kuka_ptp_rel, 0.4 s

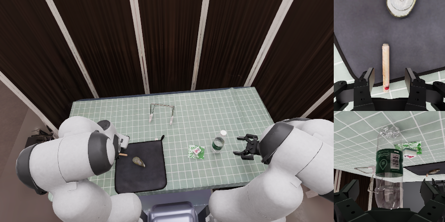R joints -13 3 -35 -152 59 107 -20, 338 -355 146, 38 78 -50, -90 44 1, 85. L joints 14 1 -4 -164 0 166 66, 355 310 51, 1 0 -100, -98 19 -1, 43. Camera -85 20 1101, 57 0 -82, -2 -100 -2

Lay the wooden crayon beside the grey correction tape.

R: GRIP(84.5)
L: PTP_REL {A1 -0.19, A2 1.37, A3 0.25, A4 0.17, A5 0.40, A6 1.18, A7 -0.33}
L: GRIP(43.4)
